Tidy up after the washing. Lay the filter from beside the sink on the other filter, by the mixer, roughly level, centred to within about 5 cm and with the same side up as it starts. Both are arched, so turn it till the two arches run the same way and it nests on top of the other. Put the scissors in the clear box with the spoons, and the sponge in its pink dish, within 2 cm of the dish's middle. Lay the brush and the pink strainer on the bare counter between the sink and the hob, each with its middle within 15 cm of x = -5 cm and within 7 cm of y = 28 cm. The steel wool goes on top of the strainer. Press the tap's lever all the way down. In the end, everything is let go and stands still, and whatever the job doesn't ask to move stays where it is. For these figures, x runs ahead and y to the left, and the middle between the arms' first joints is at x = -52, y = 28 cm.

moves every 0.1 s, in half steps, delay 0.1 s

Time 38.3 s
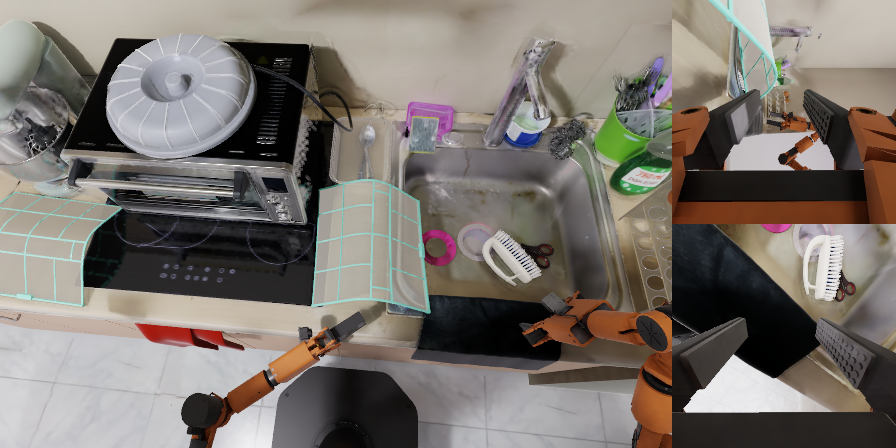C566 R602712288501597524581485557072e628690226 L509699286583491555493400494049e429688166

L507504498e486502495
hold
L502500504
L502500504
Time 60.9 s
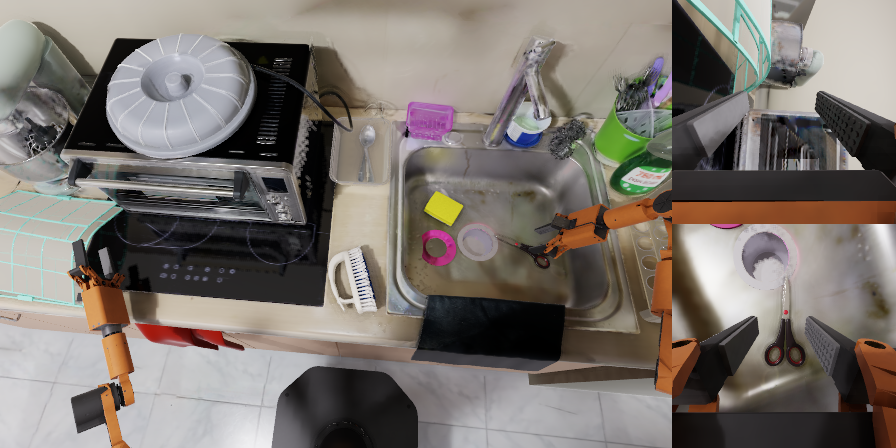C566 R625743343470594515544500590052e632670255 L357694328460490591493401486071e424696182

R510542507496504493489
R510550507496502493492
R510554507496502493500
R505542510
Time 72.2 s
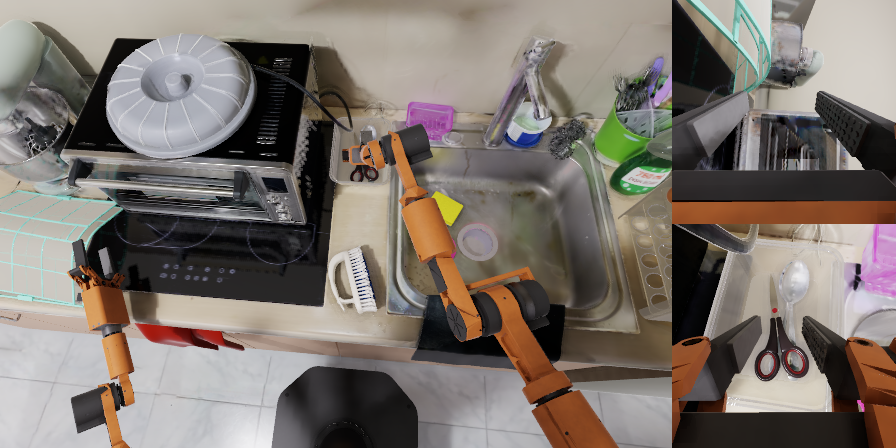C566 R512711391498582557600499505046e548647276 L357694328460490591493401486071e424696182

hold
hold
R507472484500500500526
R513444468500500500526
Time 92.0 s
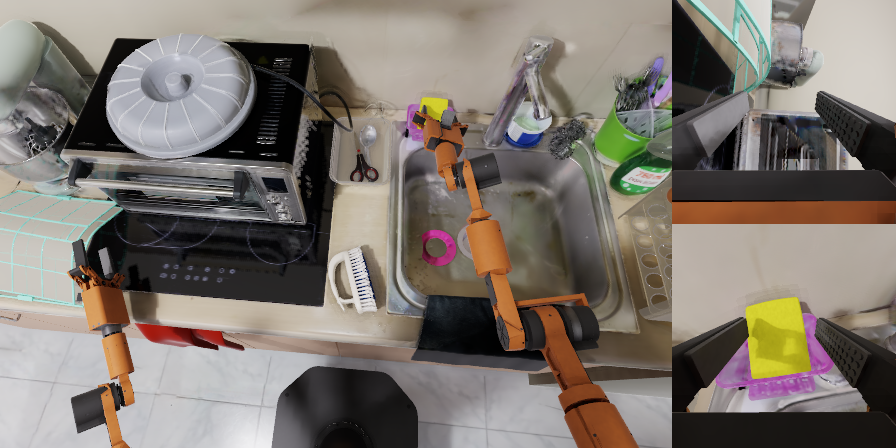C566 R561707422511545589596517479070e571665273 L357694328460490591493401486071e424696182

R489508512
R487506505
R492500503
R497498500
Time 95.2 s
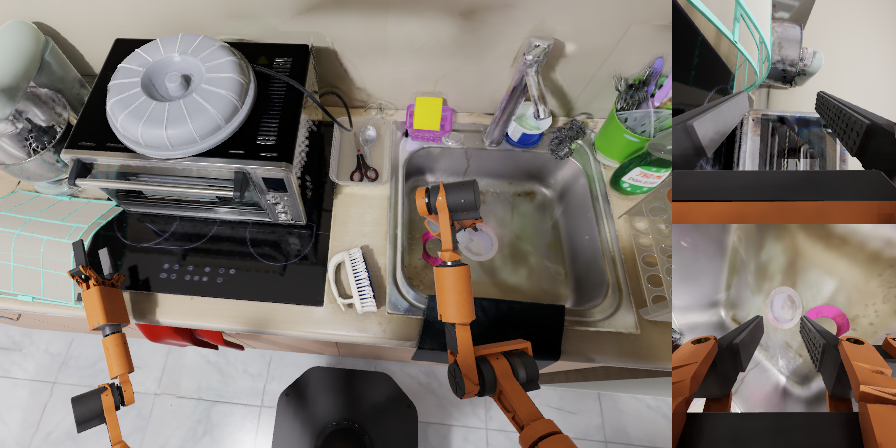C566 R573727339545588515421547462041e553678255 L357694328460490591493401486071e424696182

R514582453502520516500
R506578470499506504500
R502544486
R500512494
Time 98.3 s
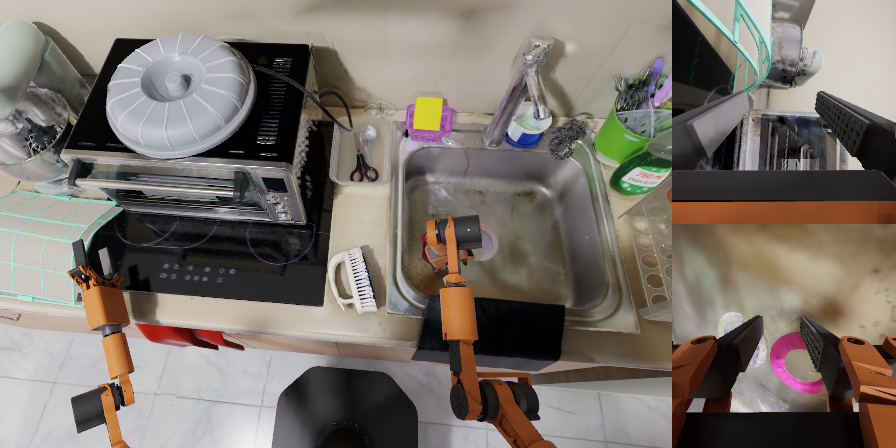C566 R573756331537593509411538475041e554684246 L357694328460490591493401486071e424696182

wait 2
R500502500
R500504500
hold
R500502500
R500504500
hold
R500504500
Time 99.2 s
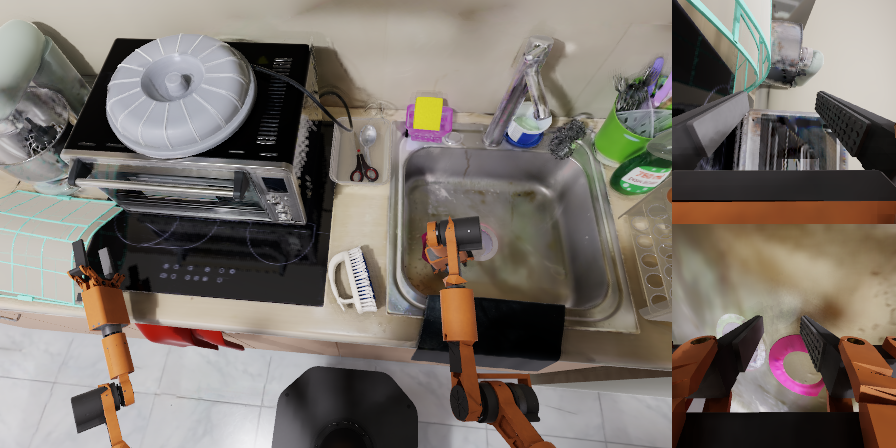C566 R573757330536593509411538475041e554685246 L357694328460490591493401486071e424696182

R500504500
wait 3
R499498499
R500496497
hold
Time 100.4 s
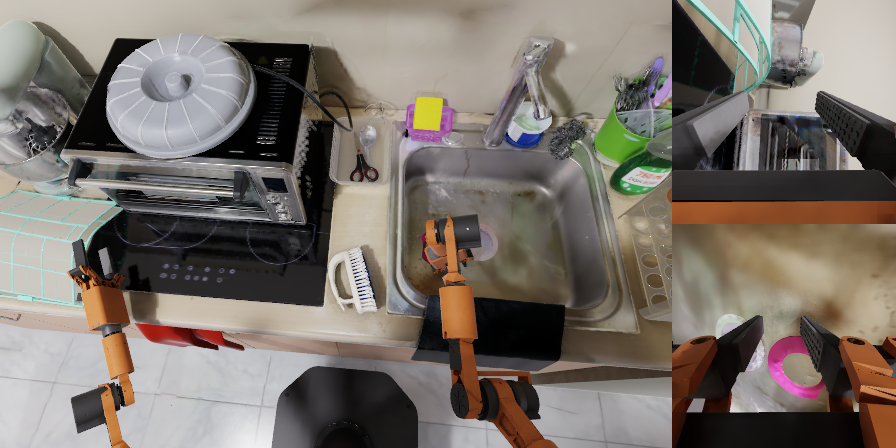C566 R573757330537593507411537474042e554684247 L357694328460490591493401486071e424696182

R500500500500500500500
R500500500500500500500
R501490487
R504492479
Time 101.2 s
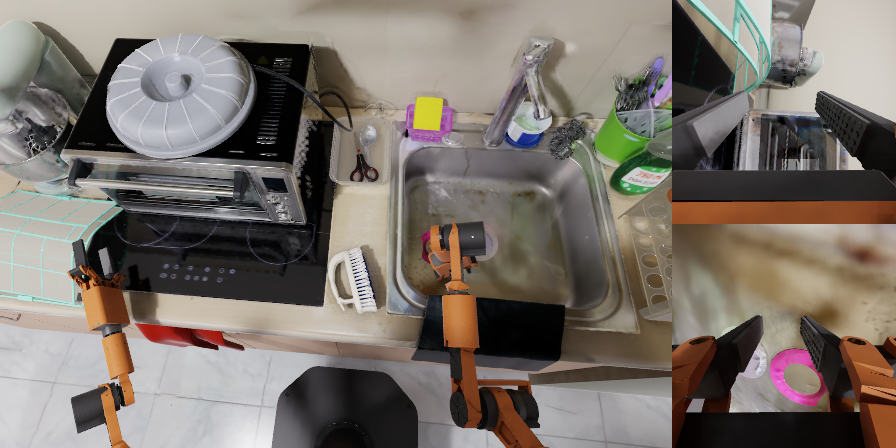C566 R574756325537593506411537473042e554686243 L357694328460490591493401486071e424696182

R499500501
R499500504
R499500504
R500500506501500501500
R500500506
R500502503503502500500
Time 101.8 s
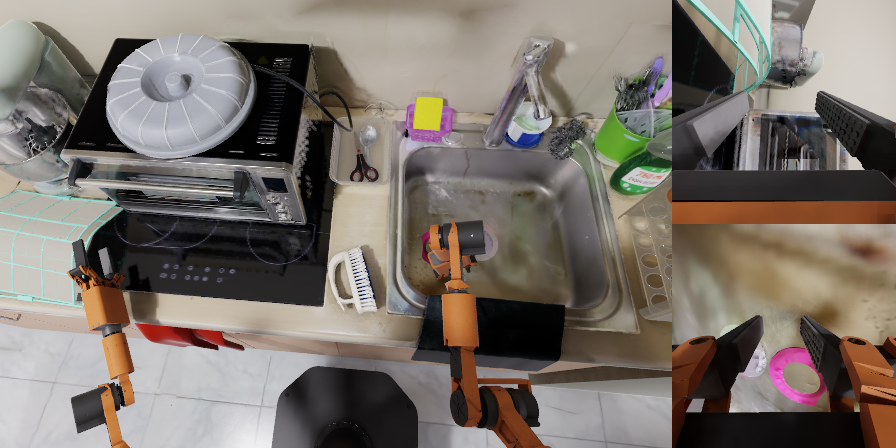C566 R574756326537593506411537473042e554686244 L357694328460490591493401486071e424696182

R500500506
R500500506
R500500506
R500500506
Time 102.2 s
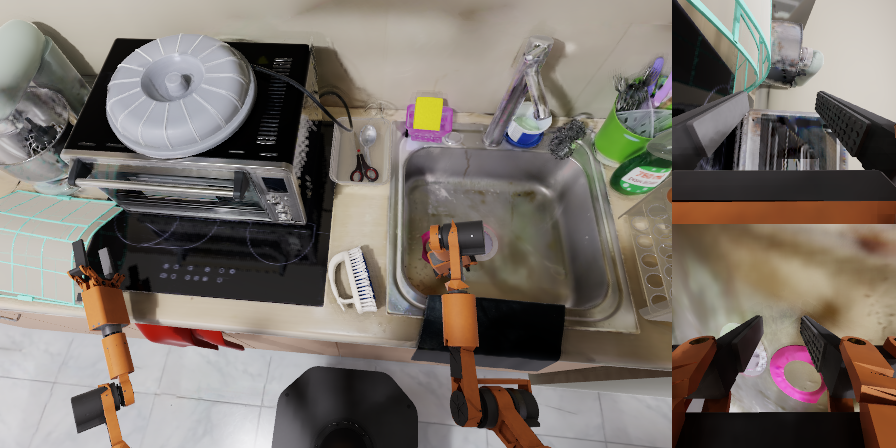C566 R574756327537593507411537474042e554686244 L357694328460490591493401486071e424696182

R499500504501500501500
R499500504
R500500506
R500500506501500501500
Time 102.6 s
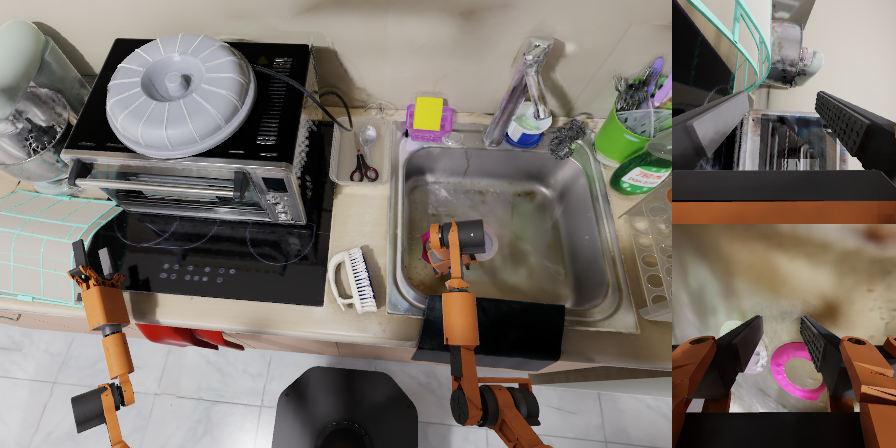C566 R574756328537593508411537474042e554686244 L357694328460490591493401486071e424696182

R499500504
R499502504
R499502504
R499500504
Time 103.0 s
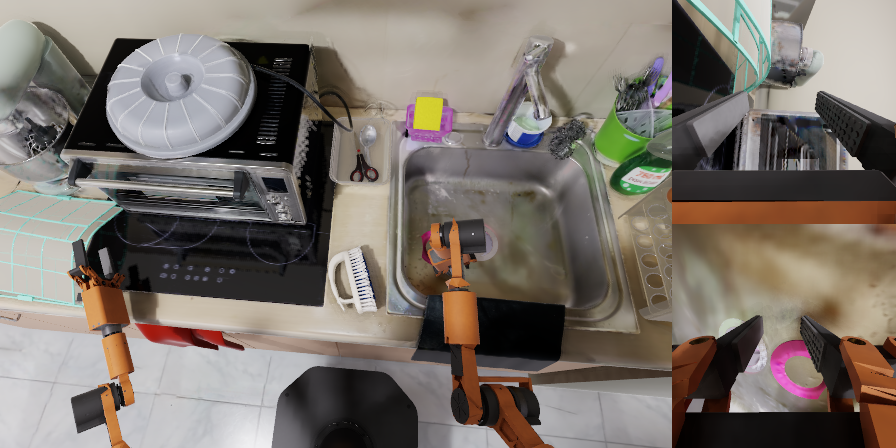C566 R574756328536593508411537474042e554685245 L357694328460490591493401486071e424696182

R499500504
R500500506
R499500507
R497500506
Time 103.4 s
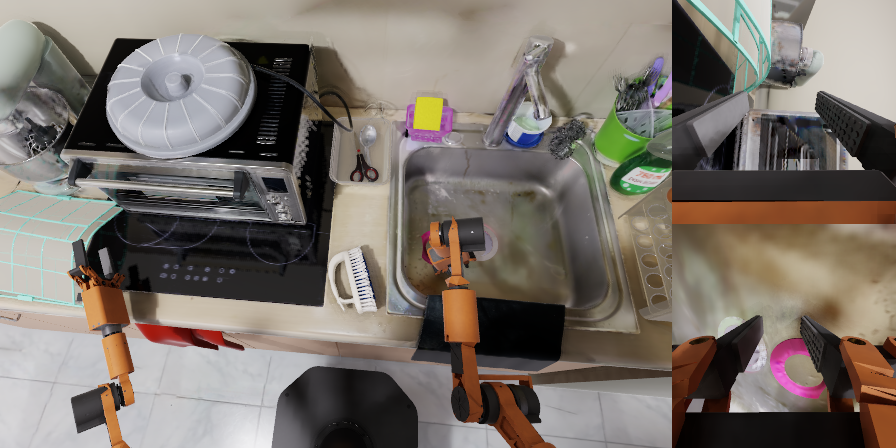C566 R574756329536593508411537474042e555685246 L357694328460490591493401486071e424696182

R499500504
R499500504
R497500506
R499500504
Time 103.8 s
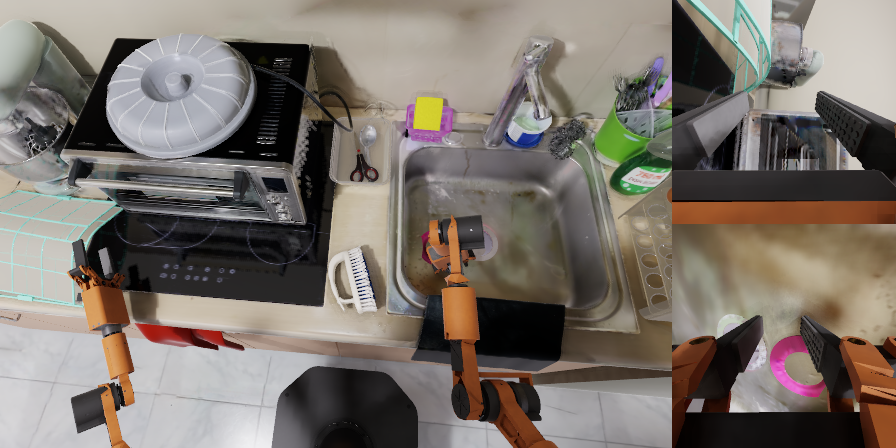C566 R573757330536593508411537474042e555684247 L357694328460490591493401486071e424696182

R499500504
R499500504
R500500506
R499500507e492494503
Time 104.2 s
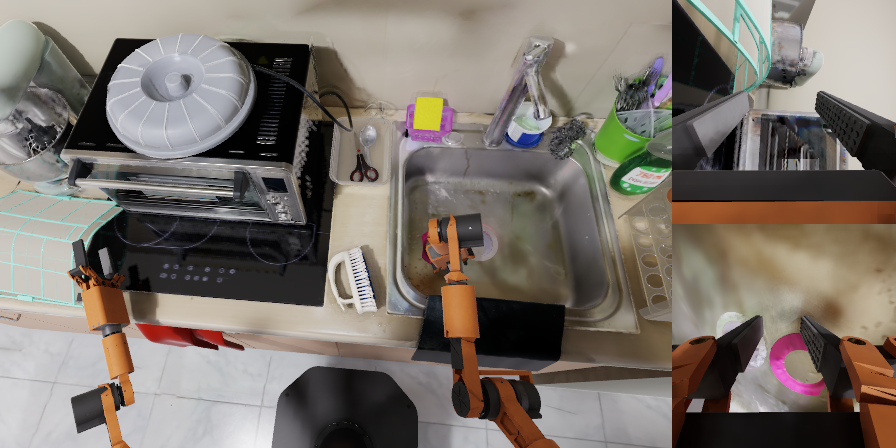C566 R573757331536593508411537474042e555684247 L357694328460490591493401486071e424696182

R497498506e489494503
R499498504
R499500504
hold
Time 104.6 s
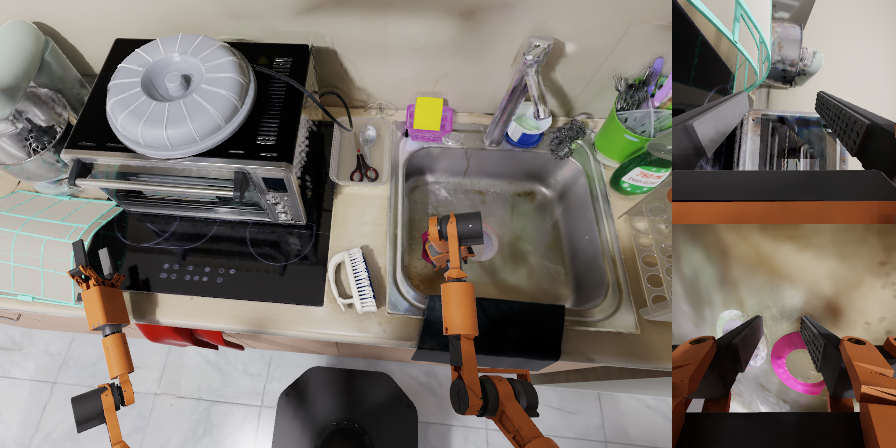C566 R573757332536593508410537475042e554683248 L357694328460490591493401486071e424696182

R499500504
R499500504
R499498507
R499500507
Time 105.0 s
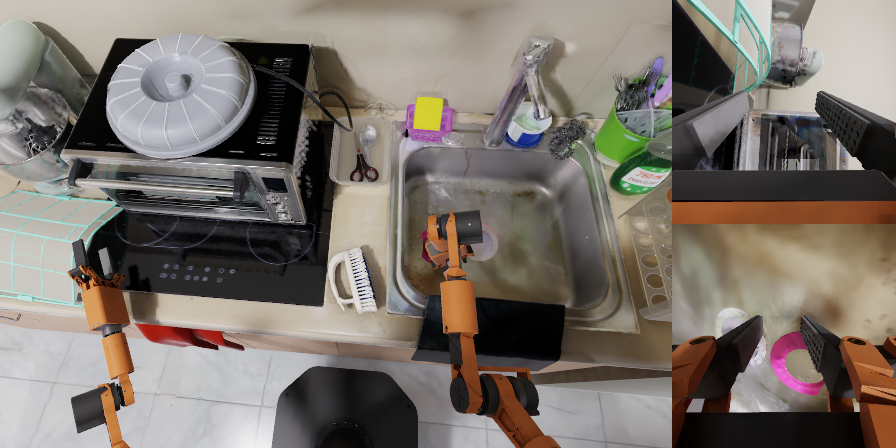C566 R573757333536593508411537474042e554682249 L357694328460490591493401486071e424696182

R499500504
R499500504
R499500504
R499498504
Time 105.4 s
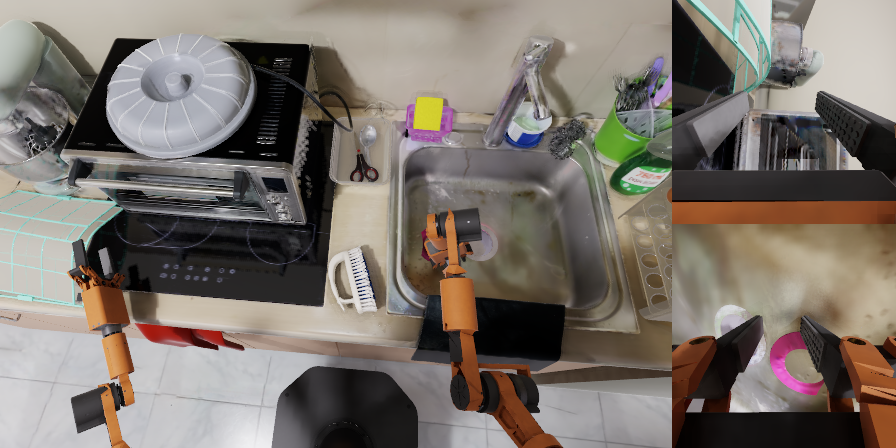C566 R572757334536593508411537474042e554682250 L357694328460490591493401486071e424696182

R499500504
R499500504
R500500506
R497500506
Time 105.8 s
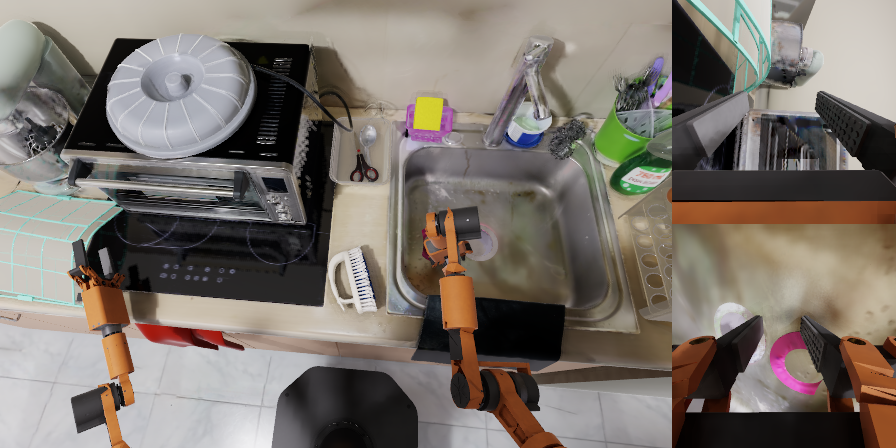C566 R572757335536593508411537474042e554681251 L357694328460490591493401486071e424696182

R497498506
R500500506
R500500506
hold
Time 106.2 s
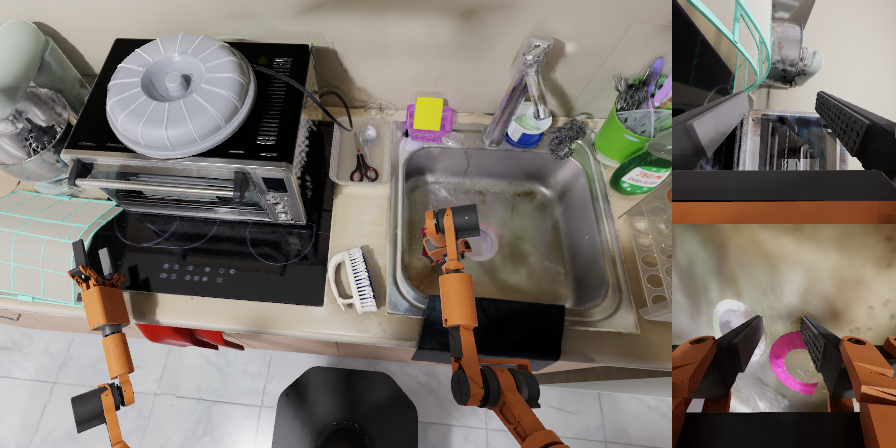C566 R572757336536593508411537474042e554680252 L357694328460490591493401486071e424696182

R497500503
R499500504
R500500506
R499500504
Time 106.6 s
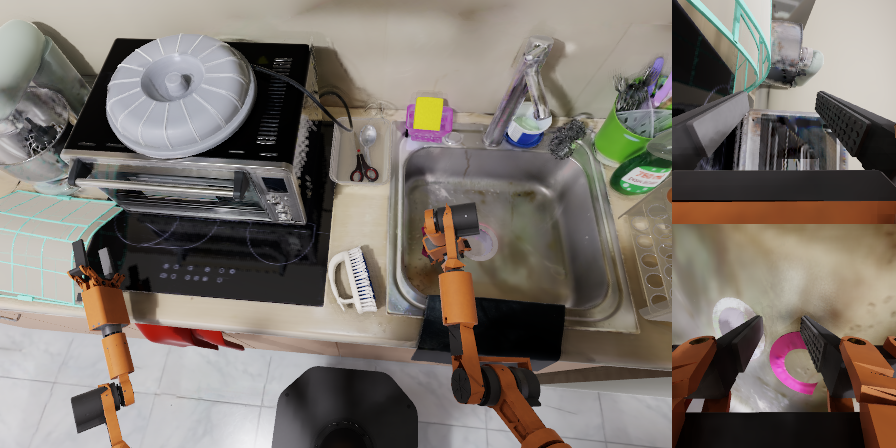C566 R571757336536593508411537474042e554680253 L357694328460490591493401486071e424696182

R497498506
R499498507
R500500506
hold
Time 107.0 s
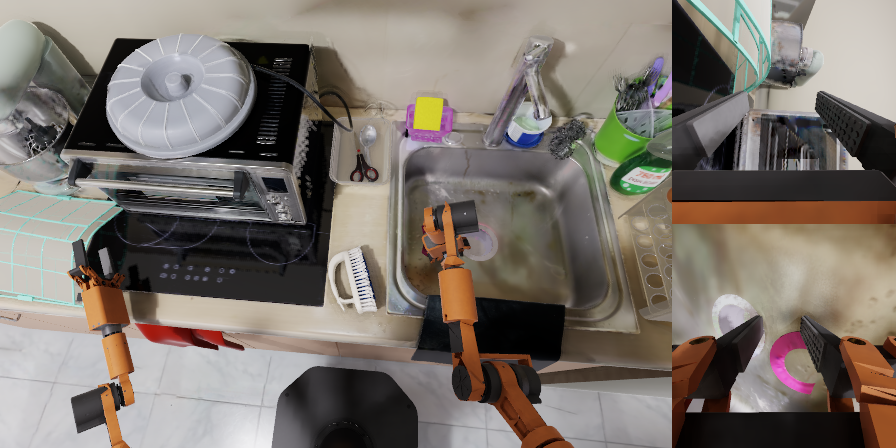C566 R571757337536593508411537474042e554679254 L357694328460490591493401486071e424696182

R499500504
R497498506e492492503
R499498504e490494502
R499500504
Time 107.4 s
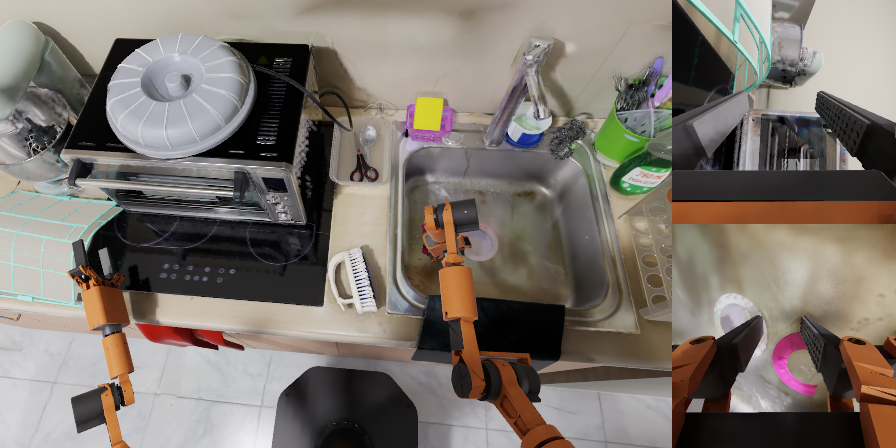C566 R572757338536593508410537475042e554678255 L357694328460490591493401486071e424696182

R499500504
R499500507
R499500507
hold
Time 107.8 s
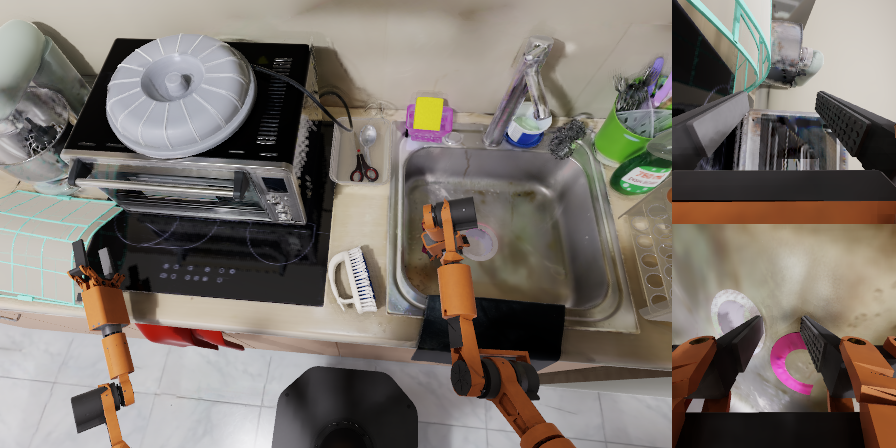C566 R571757339536593508411537474042e554677255 L357694328460490591493401486071e424696182

hold
R499500504
R497500506
R499500504
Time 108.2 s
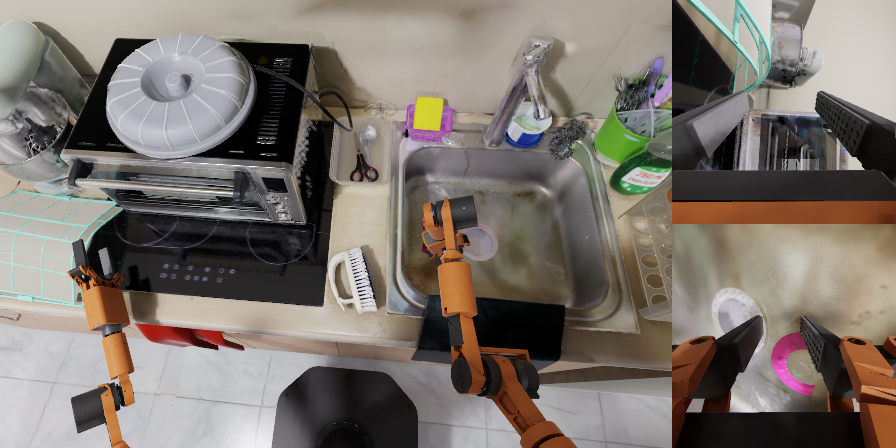C566 R571757340536593508411537475042e554676256 L357694328460490591493401486071e424696182

R499500504
R497500506
R499498507
R499498504
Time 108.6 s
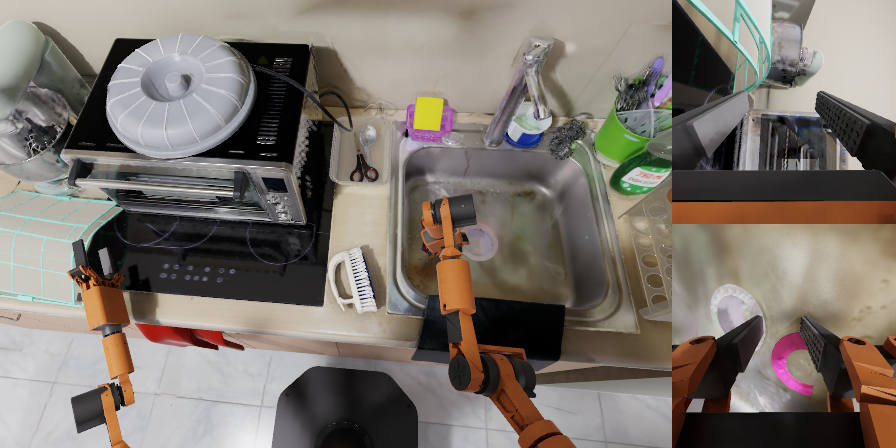C566 R571757341536593508411537475042e553675257 L357694328460490591493401486071e424696182

R500500503
R499500504
R499500504
R497498506
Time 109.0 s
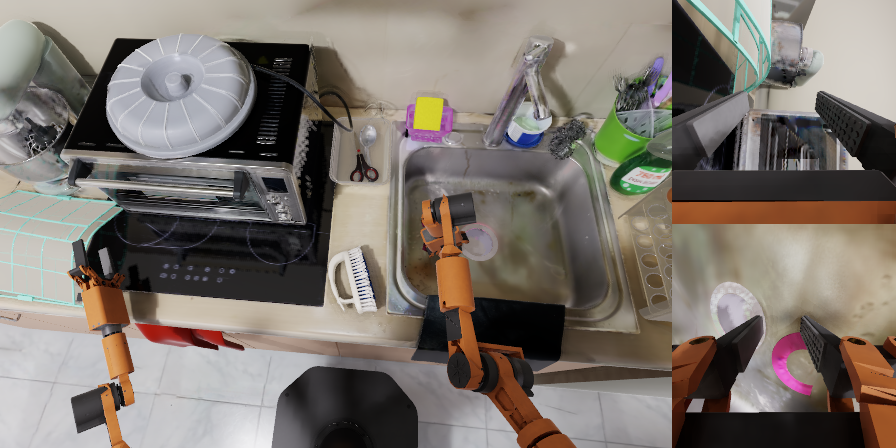C566 R571757342536593508411537475042e552674258 L357694328460490591493401486071e424696182

R497498506
R497500506
R499500504
hold
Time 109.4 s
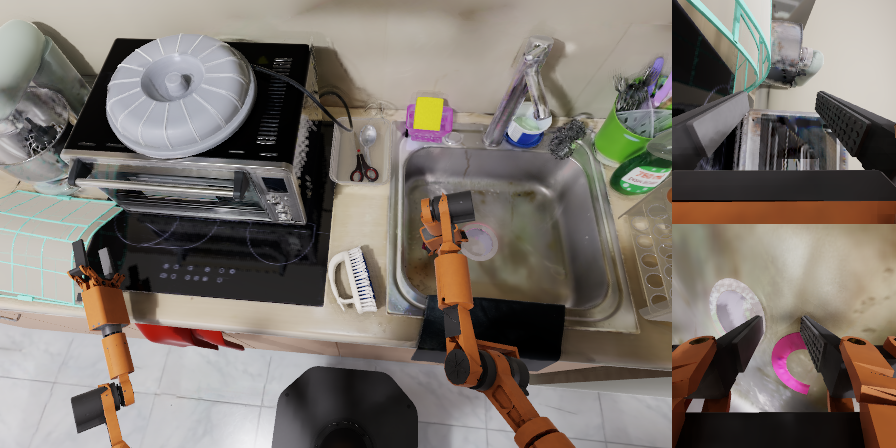C566 R570757342536593508411537475042e551672259 L357694328460490591493401486071e424696182

R499500504
R499500504
R497498506
R497500506
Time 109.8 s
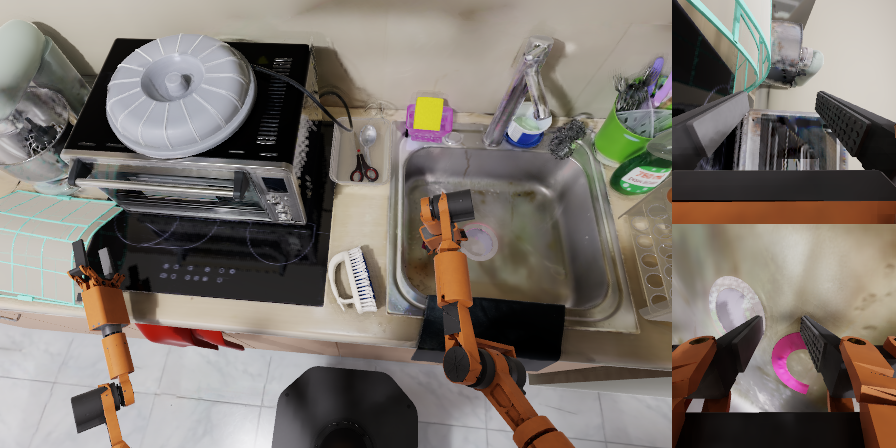C566 R570757343536593508411537475042e550670260 L357694328460490591493401486071e424696182

R497500506
R499498504
R497498506
R499500504
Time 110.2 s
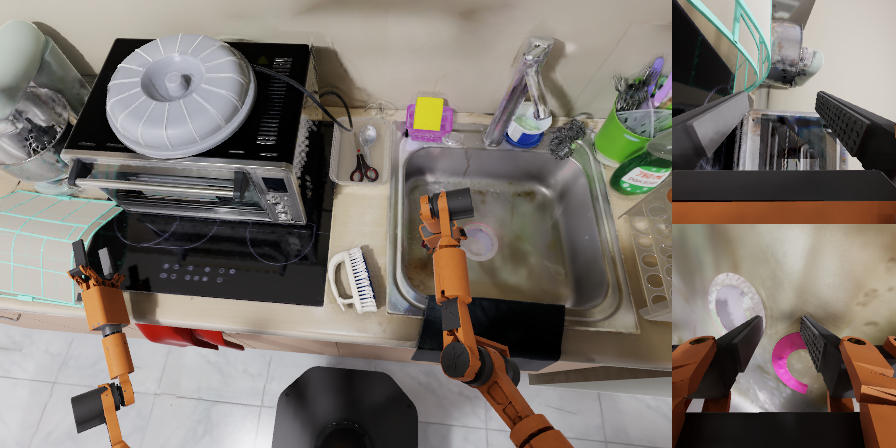C566 R570757344536593508411537475042e548668261 L357694328460490591493401486071e424696182

hold
hold
hold
hold
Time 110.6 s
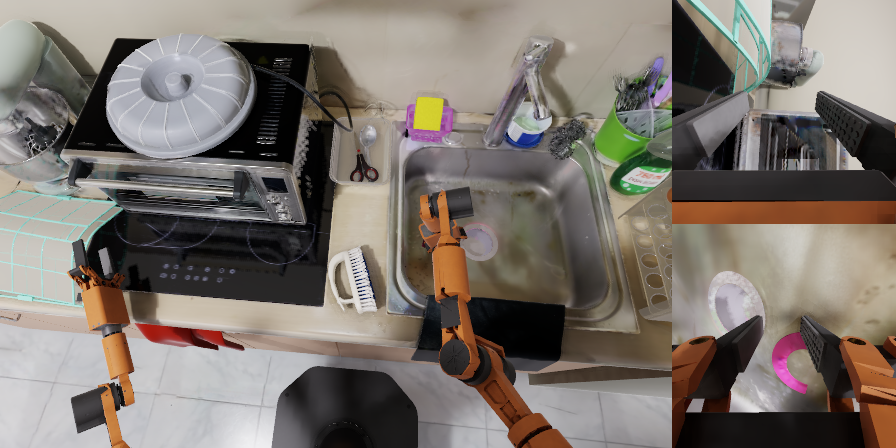C566 R570757344536593508411537475042e547667261 L357694328460490591493401486071e424696182

hold
R507488504501492499500
R514476508503482497500
R519482521506464497500
R521496531506450497500
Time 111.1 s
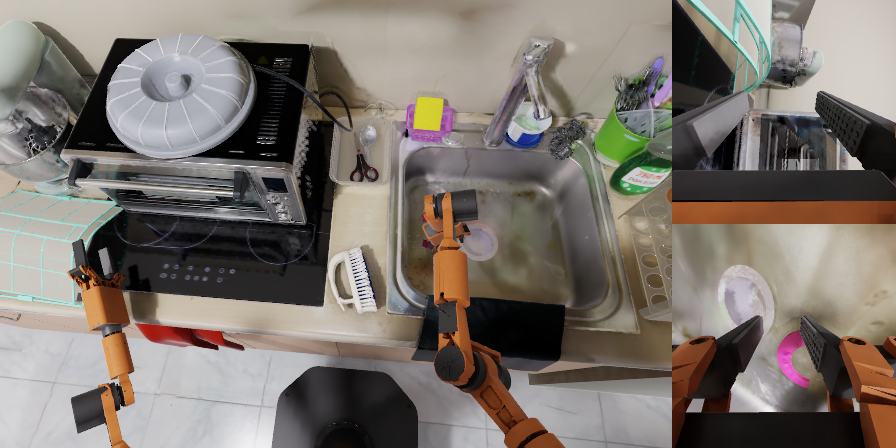C566 R572753347536592514415538465042e546669258 L357694328460490591493401486071e424696182

R522500532506446497500e526550464
R524498533504444496500e543556466
R524500533507446496500
R518500533507446496500
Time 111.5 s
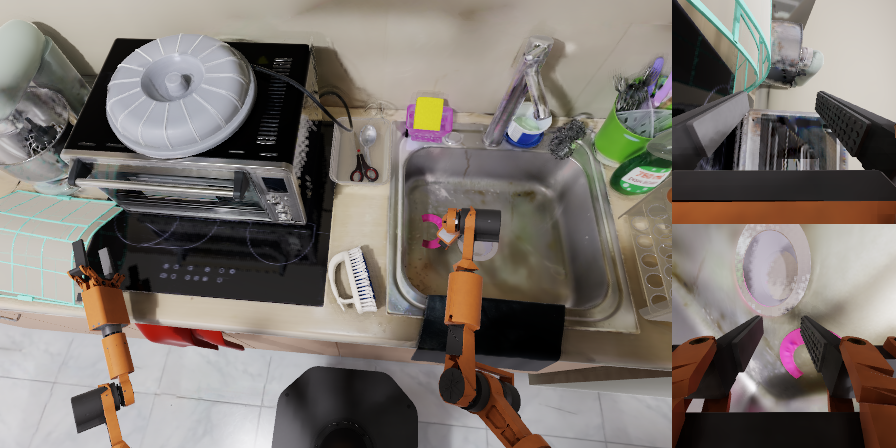C566 R576752354528591532438542434042e550678251 L357694328460490591493401486071e424696182

R508502529506444497500e557542480
R504502528506444497500e569542482
R499504524506448497500
R498504520506454497500
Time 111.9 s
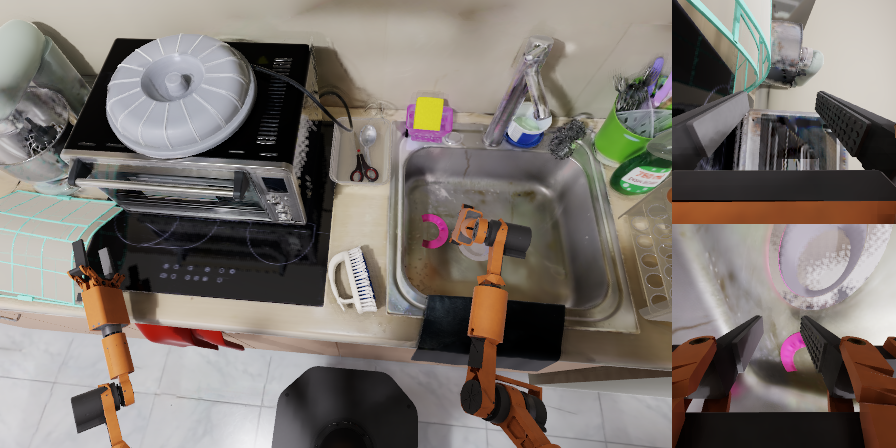C566 R577753360513588545473547416042e560686247 L357694328460490591493401486071e424696182

R498512514504470498500
R499518510501482499500e540512499
R502512504500492500500e528508499
hold
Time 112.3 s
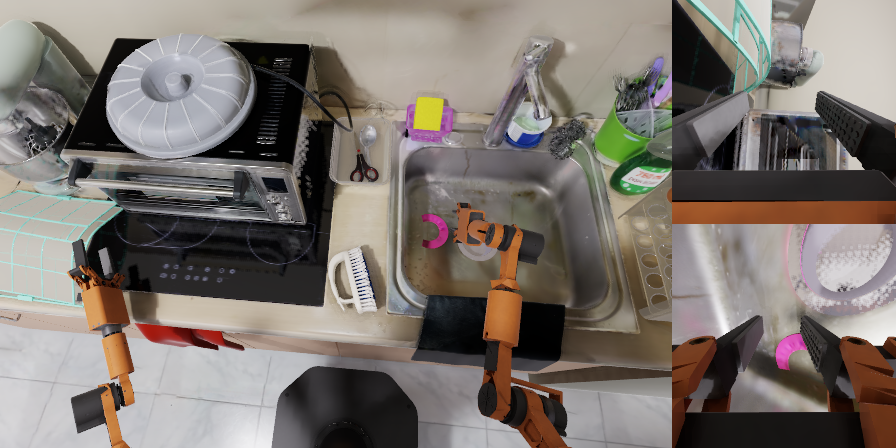C566 R577755362504587549492549413042e567689245 L357694328460490591493401486071e424696182

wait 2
R500502500
R500504500
hold
R500502500
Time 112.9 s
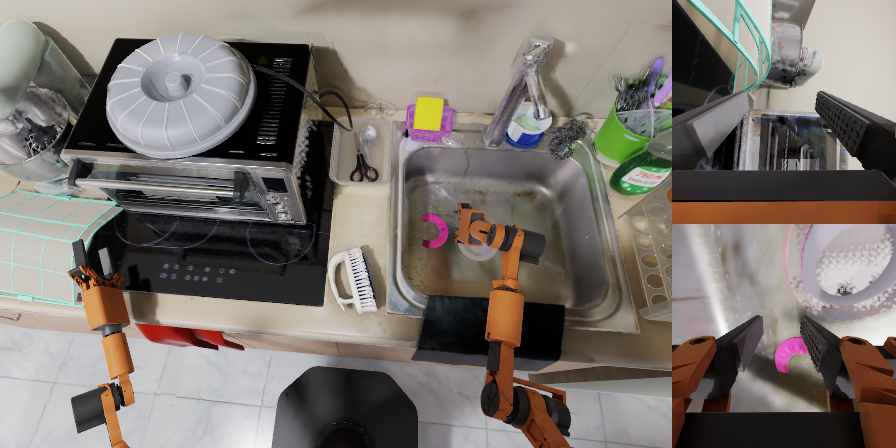C566 R577756363504587549492549413042e569689245 L357694328460490591493401486071e424696182

R500504500
Re516504498
R500504500e518506498
R503504500
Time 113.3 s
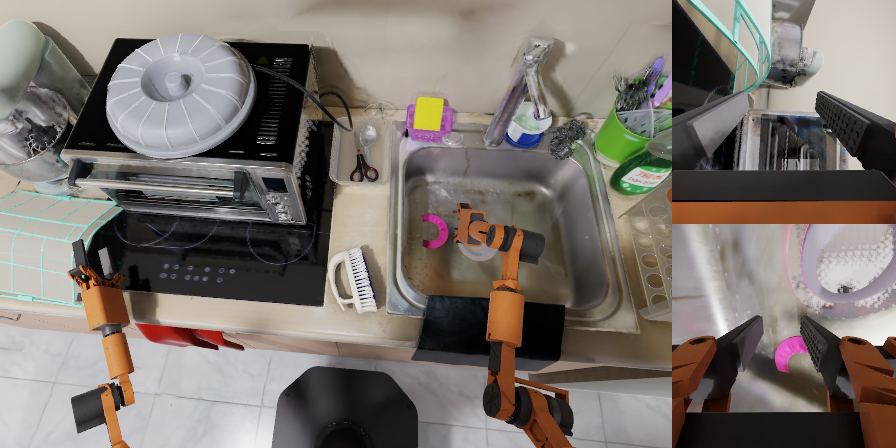C566 R577756363504587549492550413042e570689245 L357694328460490591493401486071e424696182

R500500500
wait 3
R496498499
R489496498500500497500
R480498498
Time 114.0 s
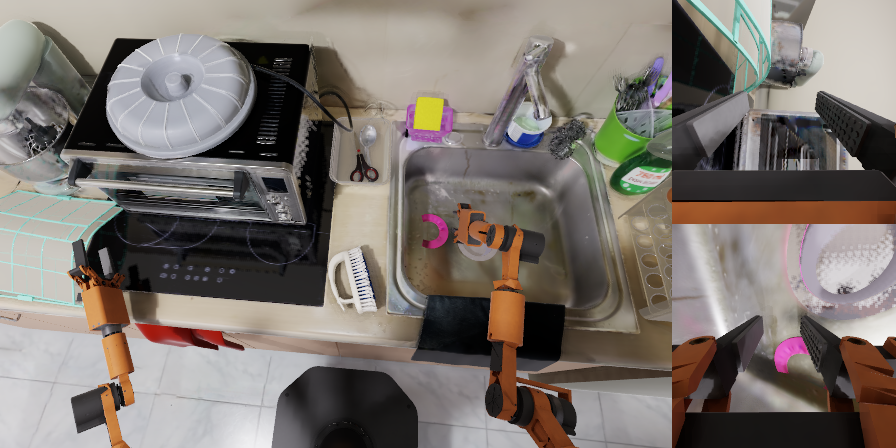C566 R577756363504587549492549413042e570690245 L357694328460490591493401486071e424696182

R473500502
R472500504
R473500502e501500501
R473500502e506500503
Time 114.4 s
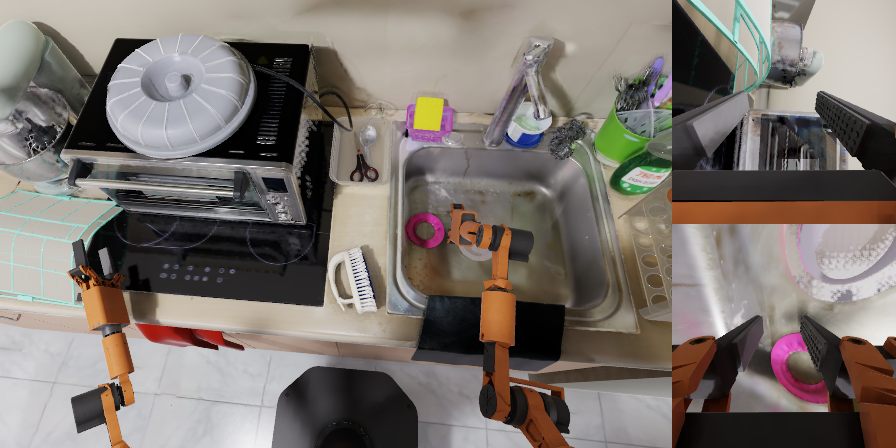C566 R572756363505587549493549413042e568689245 L357694328460490591493401486071e424696182

R472500504
R484498502
R496500499
hold
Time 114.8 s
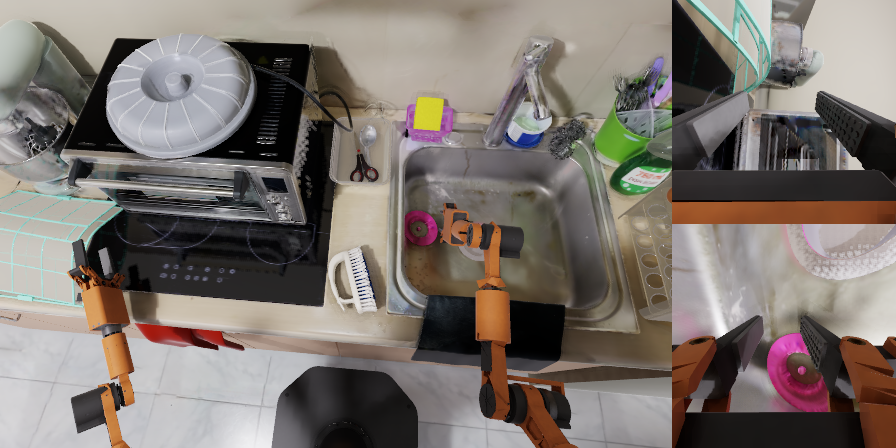C566 R568756363506587549493549413042e568689246 L357694328460490591493401486071e424696182

hold
R511496500
R527496498
R512480476
R489466454
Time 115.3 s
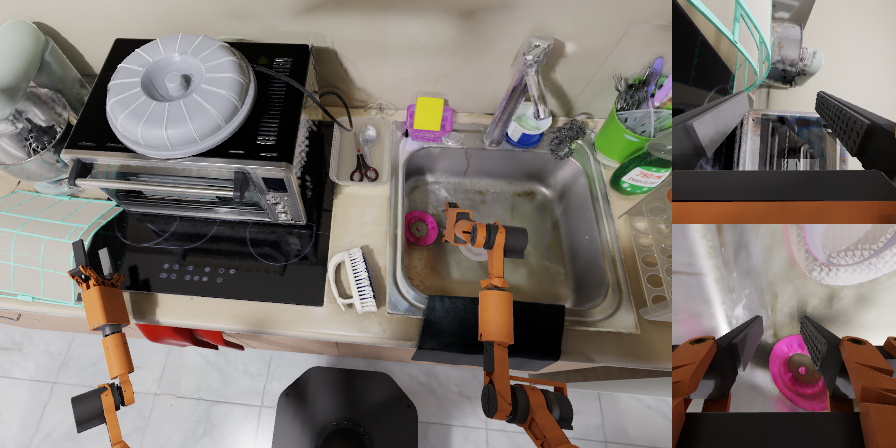C566 R570754362505587549493550414042e568690244 L357694328460490591493401486071e424696182

R464474444509510508500
R447480442516520515500e473536412
R437494441517524516500e472530410
R433504445517524516500
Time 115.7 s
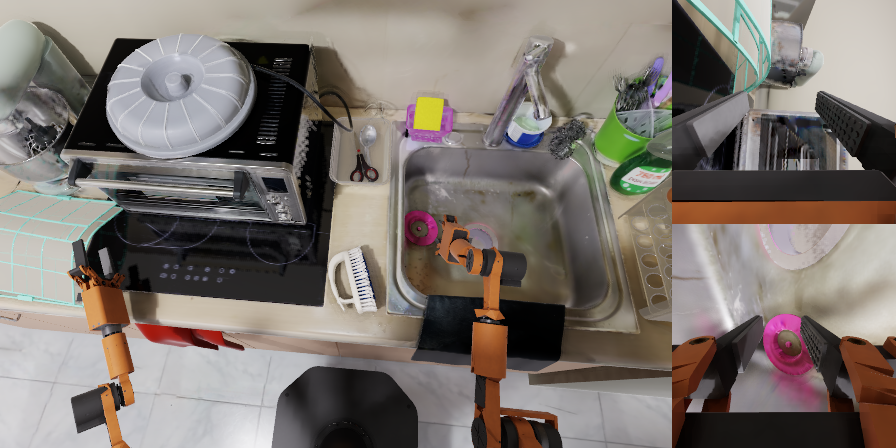C566 R562749351505583556479555419042e563695231 L357694328460490591493401486071e424696182

R435508469510514510500
R439514489503506503500
R466508498e507504501
R490502499e524508504
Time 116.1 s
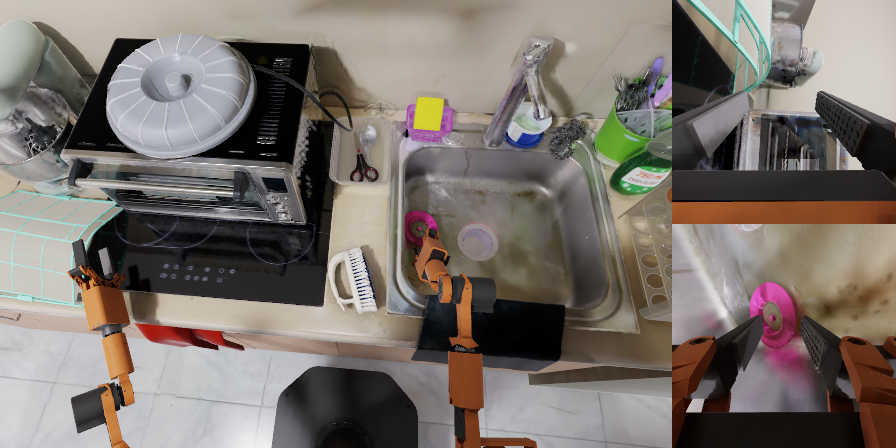C566 R549750346505579561468559426042e555697220 L357694328460490591493401486071e424696182

hold
hold
hold
R502508504
R502518510
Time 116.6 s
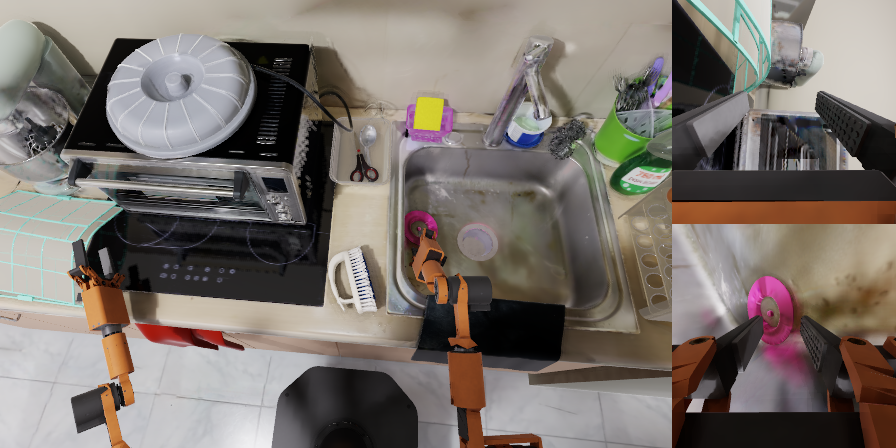C566 R548751346505579561468559426042e558698220 L357694328460490591493401486071e424696182

R500518514e527504518
R500516514e533504520
R503508514
R503502514
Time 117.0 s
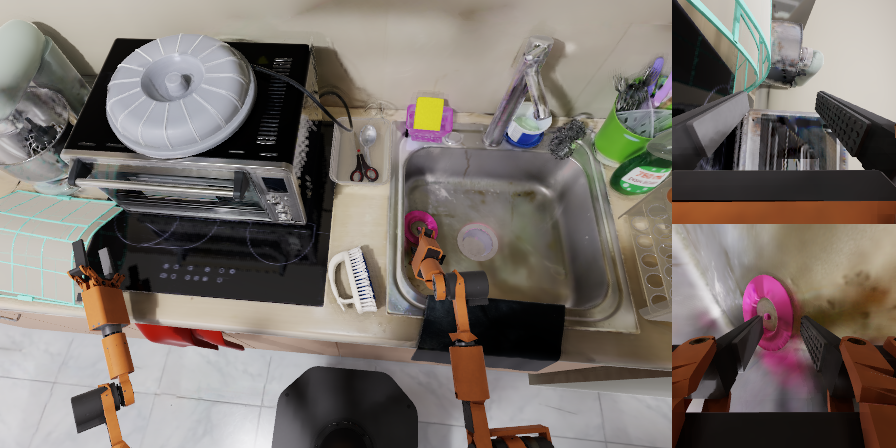C566 R549755348505579560468559426042e562698223 L357694328460490591493401486071e424696182

R500500514
R502500513e520500519
R502500507e520502514
hold
